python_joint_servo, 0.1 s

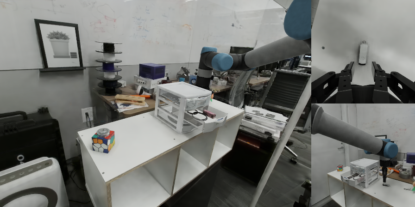R joints -208 -42 65 -113 -90 38, 746 -249 58, 0 0 -100, -92 -40 0, 34. Camera 288 477 375, 70 -60 -39, -63 -77 7
arm.servo_j([-3.635, -0.740, 1.142, -1.971, -1.571, 0.662])
arm.gripper.move(0.034)

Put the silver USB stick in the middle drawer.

arm.servo_j([-3.638, -0.731, 1.132, -1.970, -1.571, 0.684])
